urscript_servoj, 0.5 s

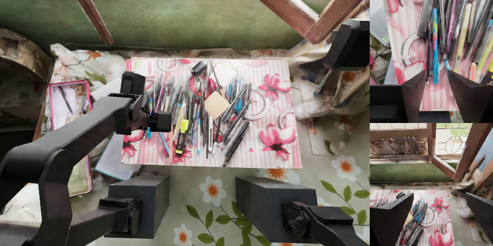R joints 0 70 74 -44 0 1, 353 -229 372, 76 1 -65, -1 -100 -2, 86. L joints -5 98 42 -28 0 -3, 265 209 56, 10 0 -100, -3 -100 0, 36. Camera 147 60 634, 21 3 -98, 1 -100 -3
servoj([0.0026, 1.2248, 1.2892, -0.7728, -0.0060, 0.0171]) # right
rq_move(0) # right
servoj([-0.0806, 1.7186, 0.7306, -0.4876, -0.0067, -0.0485]) # left
rq_move(149) # left

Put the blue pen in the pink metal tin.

servoj([-0.0799, 1.7905, 0.7607, -0.4388, -0.0095, -0.0579]) # left
rq_move(209) # left
